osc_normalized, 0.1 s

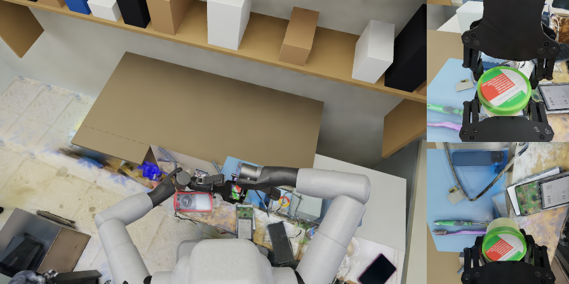R 348 -112 111, 0 -1 -100, -94 34 0, 68. L 353 -97 80, -15 -94 -31, -99 16 0, 64. Camera 50 26 1245, 43 -1 -90, -3 -100 0

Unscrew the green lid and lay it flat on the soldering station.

[0.004, 0.000, 0.003, 0.004, 0.000, 0.113, 0.23, 0.000, 0.000, 0.000, 0.000, 0.000, 0.000, 0.39]
